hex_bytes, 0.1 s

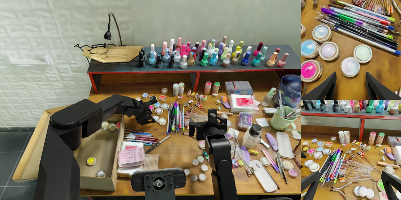R 202 696 507, -9 32 94, 99 -1 10, 99. L -9 823 614, 62 76 19, 30 0 -96, 47. Camera 855, -1 75 66, 100 2 0

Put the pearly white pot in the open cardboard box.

8008008008008008000398087FA82F80080080084C
